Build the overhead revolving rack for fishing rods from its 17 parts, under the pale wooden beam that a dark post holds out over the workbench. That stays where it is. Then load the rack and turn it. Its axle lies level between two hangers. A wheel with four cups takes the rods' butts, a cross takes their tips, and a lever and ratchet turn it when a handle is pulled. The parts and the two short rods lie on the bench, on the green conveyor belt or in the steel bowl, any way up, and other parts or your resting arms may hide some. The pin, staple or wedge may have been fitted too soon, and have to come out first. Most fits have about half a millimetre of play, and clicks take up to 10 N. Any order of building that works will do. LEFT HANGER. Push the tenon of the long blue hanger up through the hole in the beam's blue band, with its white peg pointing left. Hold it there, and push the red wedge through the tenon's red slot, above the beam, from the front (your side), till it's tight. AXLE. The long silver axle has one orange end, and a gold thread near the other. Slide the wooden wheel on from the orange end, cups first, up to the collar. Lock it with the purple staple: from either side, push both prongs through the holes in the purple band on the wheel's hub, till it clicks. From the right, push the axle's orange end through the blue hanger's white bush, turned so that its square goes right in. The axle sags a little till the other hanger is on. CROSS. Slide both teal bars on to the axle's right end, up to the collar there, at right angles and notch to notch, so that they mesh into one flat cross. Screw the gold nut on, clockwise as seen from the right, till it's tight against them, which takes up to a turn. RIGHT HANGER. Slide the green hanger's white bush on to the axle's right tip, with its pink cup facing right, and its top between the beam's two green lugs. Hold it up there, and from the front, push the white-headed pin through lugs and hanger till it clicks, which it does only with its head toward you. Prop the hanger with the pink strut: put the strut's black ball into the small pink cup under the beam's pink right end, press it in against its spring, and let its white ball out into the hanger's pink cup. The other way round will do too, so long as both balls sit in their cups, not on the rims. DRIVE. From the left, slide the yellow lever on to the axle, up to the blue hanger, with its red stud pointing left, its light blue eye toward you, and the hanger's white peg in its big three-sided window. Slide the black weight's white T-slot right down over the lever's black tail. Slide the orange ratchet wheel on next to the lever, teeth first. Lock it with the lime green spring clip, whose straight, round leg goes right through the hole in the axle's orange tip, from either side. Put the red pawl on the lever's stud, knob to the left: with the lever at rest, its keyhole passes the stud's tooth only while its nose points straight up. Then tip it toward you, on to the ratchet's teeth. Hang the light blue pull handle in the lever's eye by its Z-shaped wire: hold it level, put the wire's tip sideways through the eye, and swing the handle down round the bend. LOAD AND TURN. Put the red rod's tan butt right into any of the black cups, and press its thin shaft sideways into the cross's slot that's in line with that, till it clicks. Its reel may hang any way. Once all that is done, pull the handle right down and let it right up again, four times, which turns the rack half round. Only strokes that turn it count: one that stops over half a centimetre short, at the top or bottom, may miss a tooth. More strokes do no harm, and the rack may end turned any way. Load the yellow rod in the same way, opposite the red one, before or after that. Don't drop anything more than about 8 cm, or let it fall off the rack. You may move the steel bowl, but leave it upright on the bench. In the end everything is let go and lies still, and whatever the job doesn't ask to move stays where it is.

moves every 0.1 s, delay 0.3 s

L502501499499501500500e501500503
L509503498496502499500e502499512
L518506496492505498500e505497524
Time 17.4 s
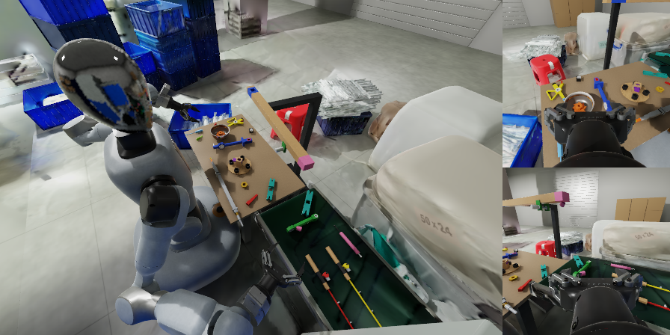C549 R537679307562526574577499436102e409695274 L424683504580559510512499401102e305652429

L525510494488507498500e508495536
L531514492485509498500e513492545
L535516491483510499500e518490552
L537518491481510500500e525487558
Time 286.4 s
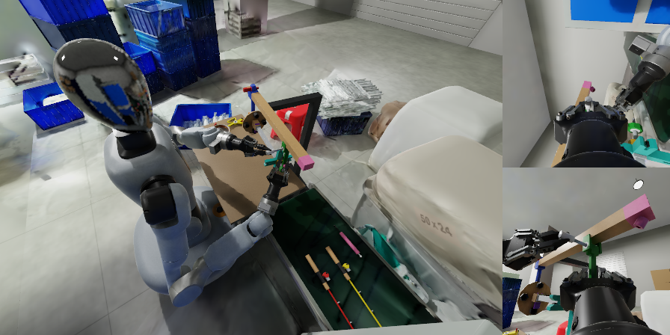C549 R538653396536451579591501459025e437707286 L520640387584481450507597476017e390695471

L506500502
L506500502
L506500503
L506500502
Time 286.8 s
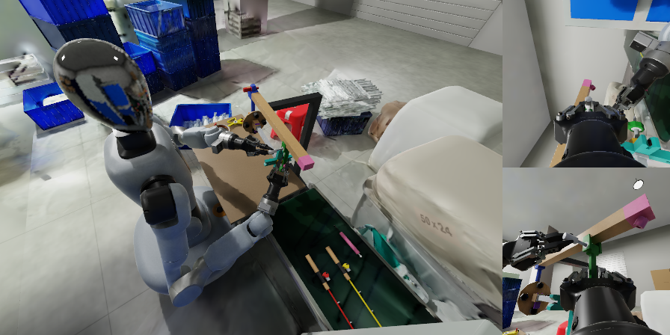C549 R538653396536451579591501459025e437707286 L523640388584481450507597476017e391695471

L504500502
L504500501
L504500501
L504500502
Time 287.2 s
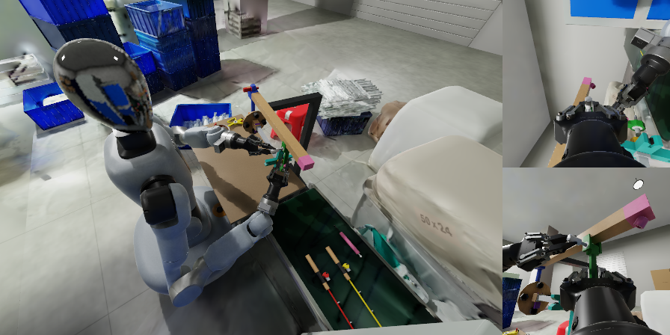C549 R538653396536451579591501459025e436707286 L525640389584481450507597476017e393695471

L504500501
L505500502
L504500502
L504500502
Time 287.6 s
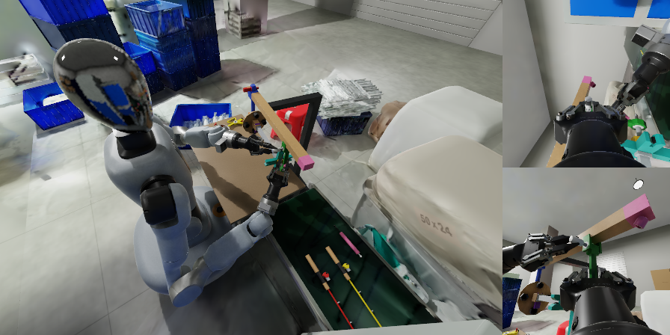C549 R538653396536451579591501459025e436707286 L527640390584481450507597476017e394695471

L505500502
L505500502
L504500502500499499490
L504500502
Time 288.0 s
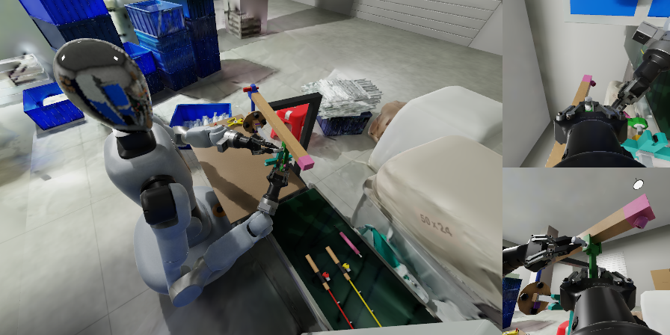C549 R538653396536451579591501459025e436707286 L528640390584481450507597476017e395695471

L503500501
L503500501
L503500502
L500500500
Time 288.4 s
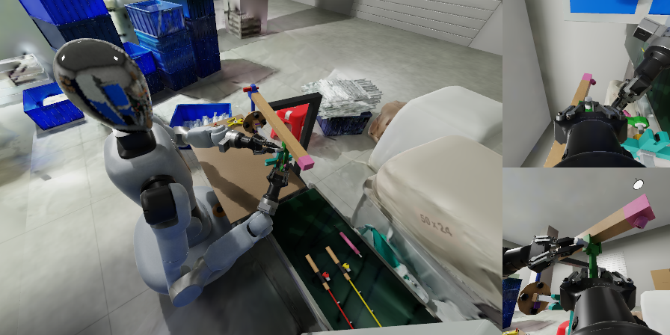C549 R538653396536451579591501459025e436707286 L529640391584481450508597476017e396695470

hold
hold
hold
hold
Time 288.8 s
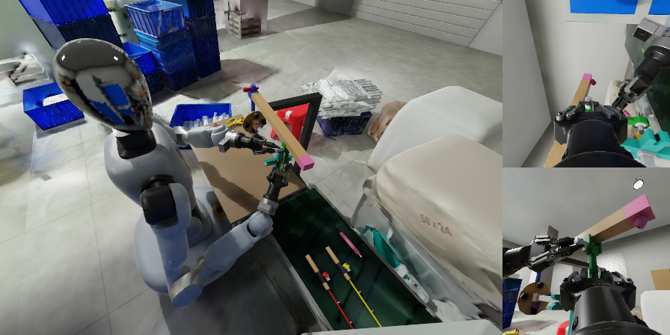C549 R538653396536451579591501459025e436707286 L530640391584481450508597476017e396695470

R500500500500500500511 L500500500500500500514
R500500500500500500511 L500500500500500500514
R500500500500500500508 L500500500500500500512
hold
hold
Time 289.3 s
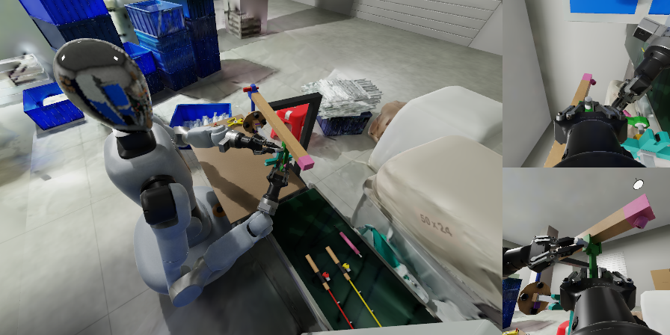C549 R538653396536451579591501459030e436707286 L530639391584481450508597476022e396695470

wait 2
R499502496 L497502502
R497504493 L493502505
R497505491 L490503506
R497504491 L490502505
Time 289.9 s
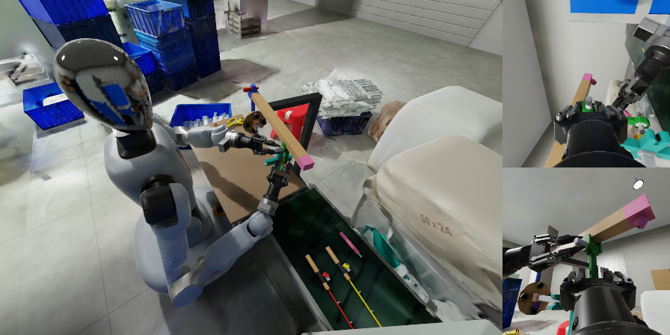C549 R538654396536451579591501459035e436707286 L529639391584481450508597476029e396695471

R499503493 L493502503
R499502494 L494502503
R498502494 L494502504
R498503493 L493502504
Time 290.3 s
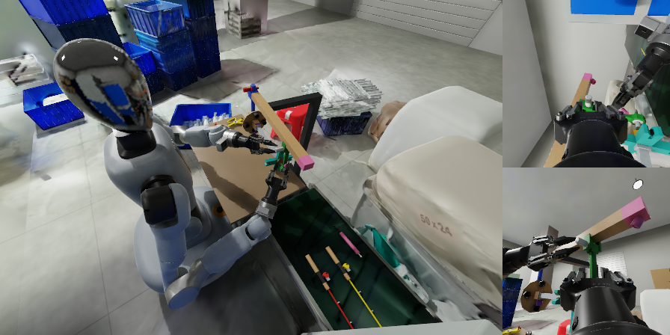C549 R537656393536451579591501459035e434707284 L526640393584481450508597476029e392694472

R498503493 L494501503
R499503494 L494501503
R499503495 L494501503
R499502495 L495502503
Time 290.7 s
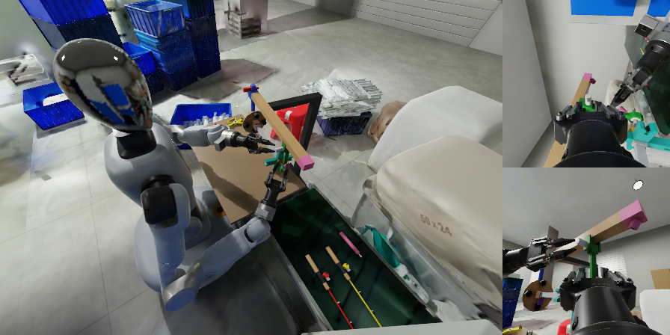C549 R536657391536451579591501459035e432706283 L524641394585481450508597476029e389693473

R499502495 L495502502
R499502495 L495501502
R499502495 L495501502
R499502494 L495501503
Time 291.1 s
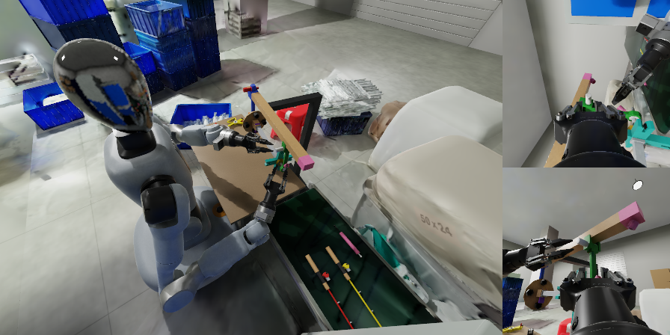C549 R535658389536451579591501459035e431705282 L523641395584481450508597476029e386692473

R499502494 L495502503
R500502495 L495502503
R500502495 L494501502
R500501496 L495501502
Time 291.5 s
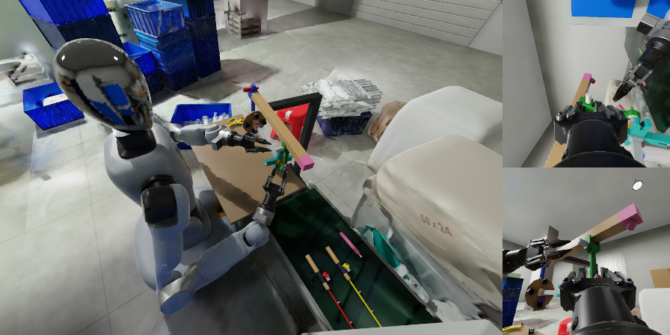C549 R534659388536451579591501459035e429704281 L521641396584481450508597476029e384692474

R500501497 L497501501
hold
hold
hold
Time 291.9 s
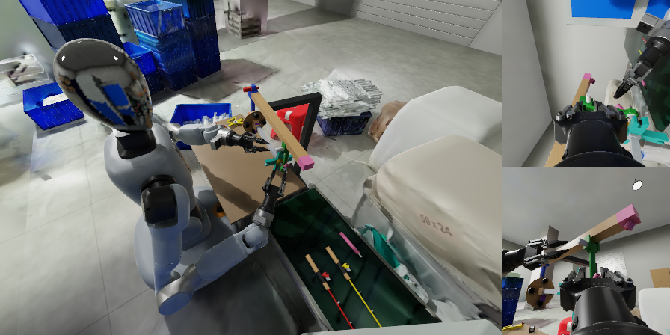C549 R534660387536451579591501459035e428704280 L519642397584481450508597476029e382691475

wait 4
R501498500497500497500e502501501
R506495498490501491500e509503503
R517492492482502484500e519505506
R529489481475504480500e529507509
R543490466471508481500e535507511
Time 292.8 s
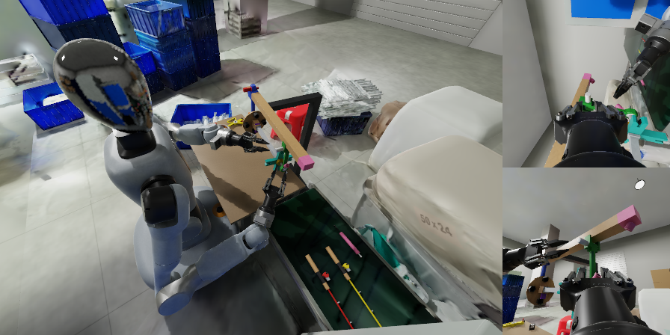C549 R534660386534453581591496459035e430704280 L519642397584481450508597476029e381691475

R553489449471513484500e537505512
R556487436474516489500e536503511
R551484432479517493500e533502510
R540483439486515496500e527500509
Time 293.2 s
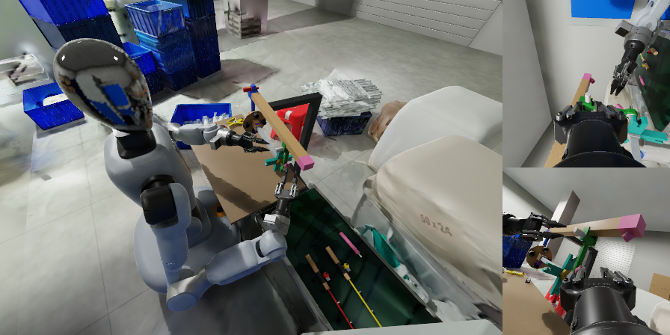C549 R545660378531480593584460463035e439706283 L519642397584481450508597476029e381691475

R524486459493510498500e517500506
R510492482498505499500e507500503
R503497496
hold
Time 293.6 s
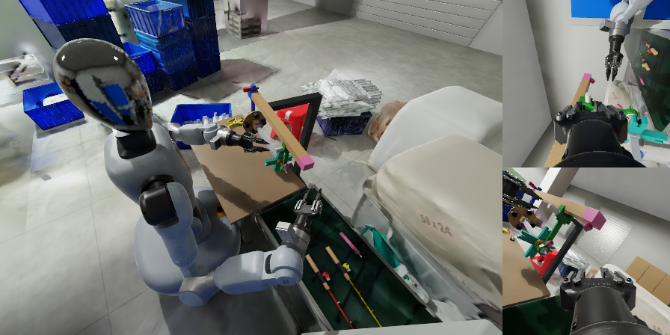C549 R563657354548502588572443462035e451707287 L519642397584481450508597476029e381691475

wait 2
R502499501499500500500e503498497
R504498504495499500500e510492488
R508499507491498500500e519484476
R513500509486497499500e527474466
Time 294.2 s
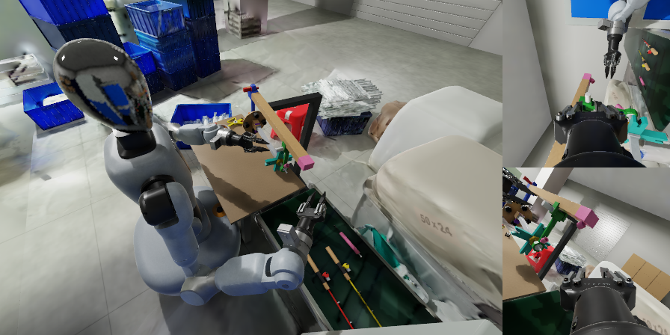C549 R565656351551503586571442460035e452707287 L519642397584481450508597476029e381691475

R517503508482497499500e532464459
R520503504479498500500e535454455
R523506499476500500500e535445455
R526507492474502499500e532437457
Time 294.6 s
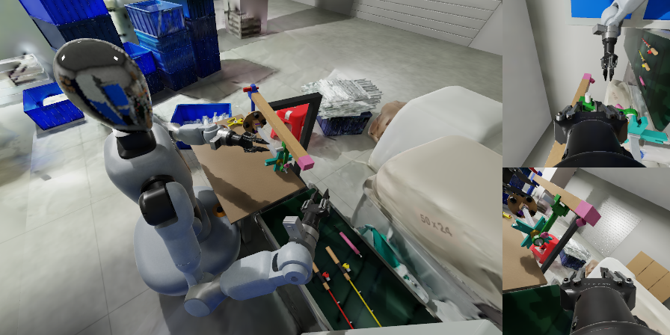C549 R568655354548516586572436471035e460698277 L519642397584481450508597476029e381691475

R526507484474503499500e527431460
R527505475475505498500e521429466
R527502468476507498500e515431473
R525500466478507498500e511436480
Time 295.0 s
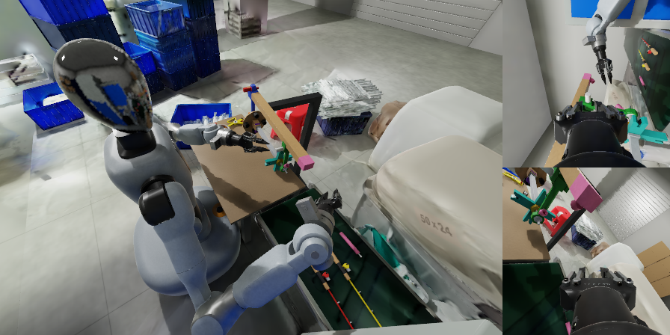C549 R578658352549543576571430493035e473676260 L519642397584481450508597476029e381691475

R522496467481507498500e506445486
R516496472486506498500e502458491
R509497482492504498500e500474494
R504501491497502500500e499489498
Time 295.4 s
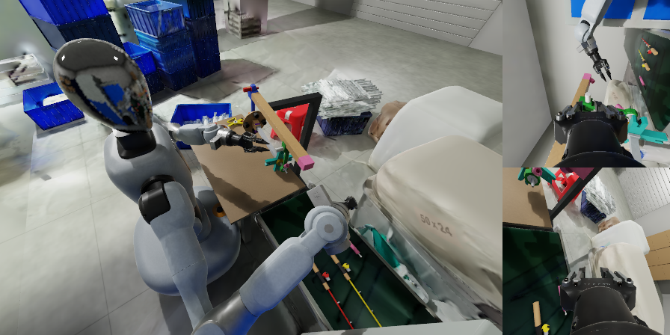C549 R588658340557562554569428510035e479651249 L519642397584481450508597476029e381691475

R501502497
hold
hold
hold
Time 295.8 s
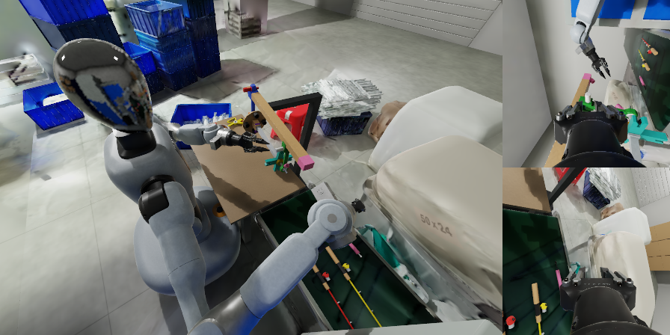C549 R591657334560566545568428514035e479641247 L519642397584481450508597476029e381691475

hold
R501504496498500501500e500495499
R503512486495502503500e498485497
R505522474492504506500e498471496
R507531463488505509500e499457497
R509535455484506510500e504446502
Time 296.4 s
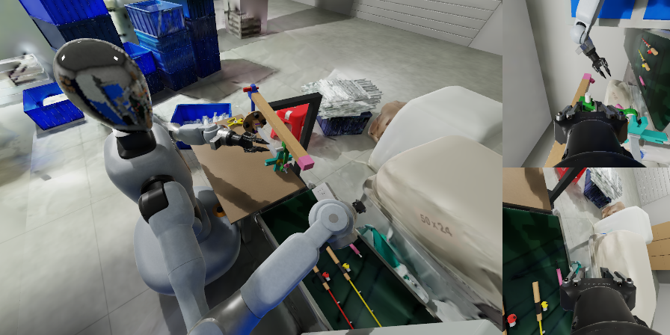C549 R592658333560567543569429515035e480638247 L519642397584481450508597476029e381691475

R510537454481506511500e511437511
R511535457479505512500e519435522
R512533467478503511500e529438535
R513532481478501511500e536445547
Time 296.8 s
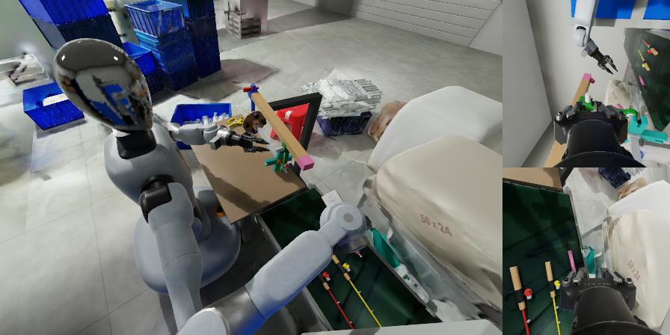C549 R594669318553580526578441521035e481621247 L519642397584481450508597476029e381691475

R514533494479499510500e542455557
R514535508480497509500e544468563
R510539519483495508500e542482564
R507540527486494508500e538494562
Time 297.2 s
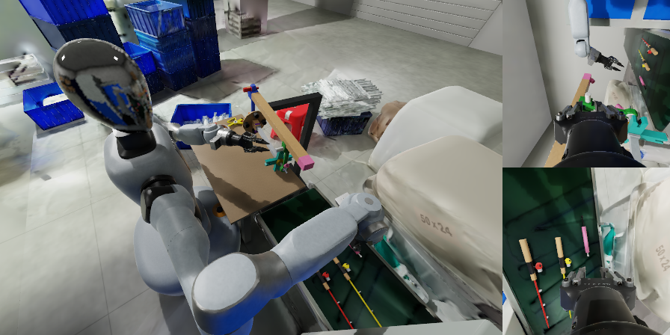C549 R599679307542591502586459530035e489599258 L519642397584481450508597476029e381691475

R504538527489495507500e532502554
R501532525492496505500e523506542
R500522516495497503500e514505525
R500510507e505503510
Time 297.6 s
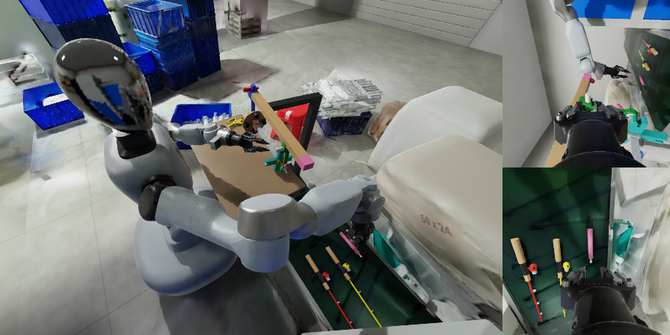C549 R603694315532593481587479544035e506589285 L519642397584481450508597476029e381691475

R500503501
hold
hold
hold
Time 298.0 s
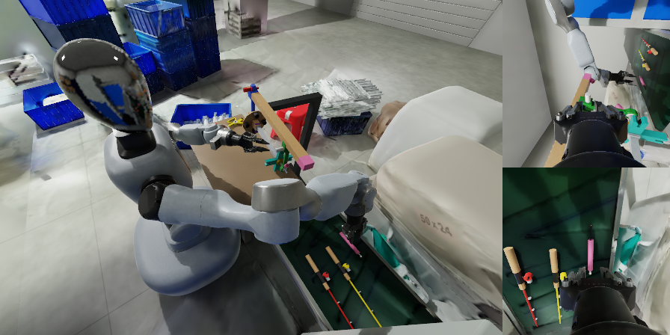C549 R603701321529593477587485548035e512591295 L519642397584481450508597476029e381691475

R501508500501500500489
R502516499501500500489
R501521496500501501491
R501522496
R501515498
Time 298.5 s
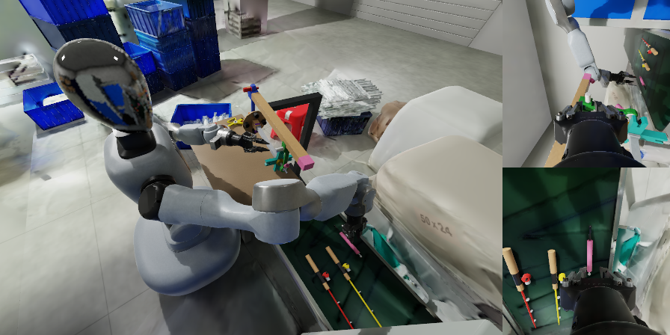C549 R604703321530593477586484548029e512592295 L519642397584481450508597476029e381691475

R500510499
R501506500
R501506499
R501506499
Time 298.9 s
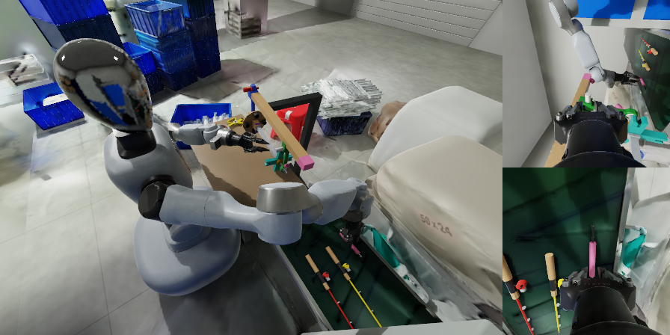C549 R604710320529593477587485547024e514595296 L519642397584481450508597476029e381691475

R501507500
R500505500
R499502500
R500500501500500500476
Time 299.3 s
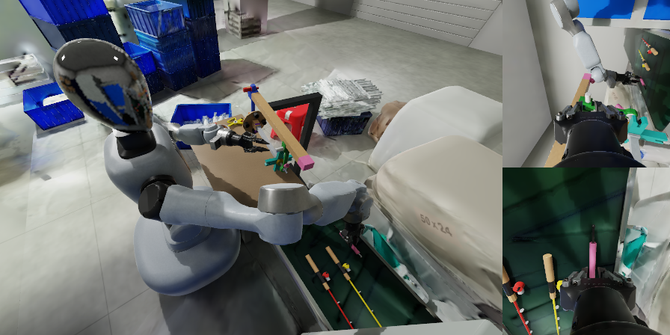C549 R605712319529593477587485547024e515596296 L519642397584481450508597476029e381691475

R500500501500500500476
R500500501500500500486
R500500501500500500486
R500500501500500500486
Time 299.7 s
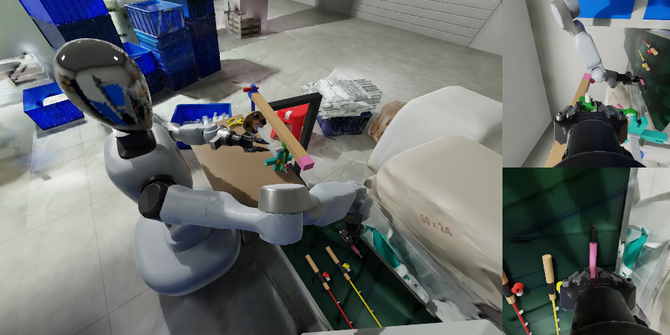C549 R605713319529593477587485547014e515597296 L519642397584481450508597476029e381691475

R500496500
R500491500
R500477500
R500466500
R502475500
R502490500
R499499498
